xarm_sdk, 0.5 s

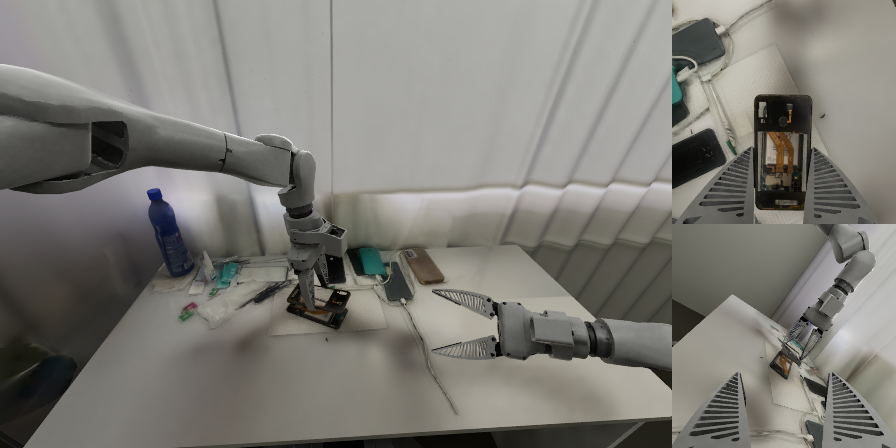R 259 -198 121, 34 92 -19, 78 -16 60, 108. L 389 57 71, -2 -11 -99, -92 39 -2, 71. Base. Camera -114 22 588, 85 -2 -52, -2 -100 0
right.set_servo_cartesian([258.8, -198.4, 120.9, 107.9, -50.8, 146.0])
right.set_gripper_position(764)
left.set_servo_cartesian([389.4, 56.7, 71.0, -178.6, -6.6, -113.2])
left.set_gripper_position(503)
base.move(0.0, 0.0, 0.0)

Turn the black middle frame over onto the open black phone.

right.set_servo_cartesian([252.3, -215.7, 114.4, 106.7, -46.1, 144.7])
right.set_gripper_position(779)
left.set_servo_cartesian([394.5, 57.1, 46.2, -179.5, -1.5, -114.3])
left.set_gripper_position(466)
base.move(-0.1, 0.1, 0.0)
